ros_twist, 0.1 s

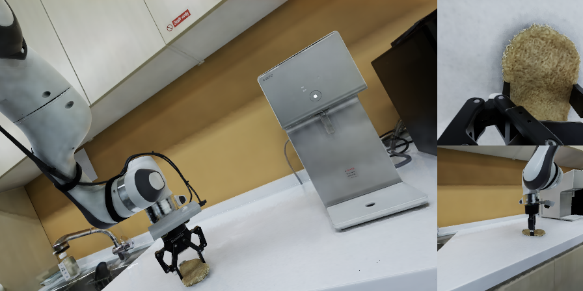R 529 134 11, 0 -1 -100, -72 70 -1, 66. Camera 38 -295 271, 93 37 3, 34 -83 -45

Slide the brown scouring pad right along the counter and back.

twist: {linear: {x: 0.002, y: -0.136, z: 0.005}, angular: {x: 0.00, y: 0.00, z: 0.00}}
gripper: {position: 0.026}
